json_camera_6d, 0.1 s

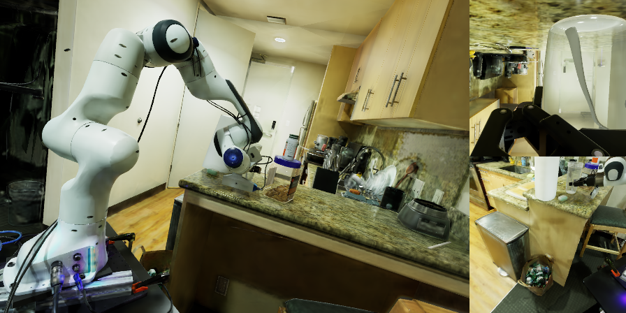R 56 55 1191, 18 14 97, -94 -26 21, 85. Camera 341, 22 -96 -19
{"arm": {"position": [0.056, 0.055, 1.191], "rotation": [-0.281, 0.956, -0.083, -0.943, -0.259, 0.211], "gripper": 0.085}}

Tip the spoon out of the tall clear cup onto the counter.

{"arm": {"position": [0.056, 0.054, 1.189], "rotation": [-0.281, 0.956, -0.083, -0.943, -0.259, 0.211], "gripper": 0.044}}
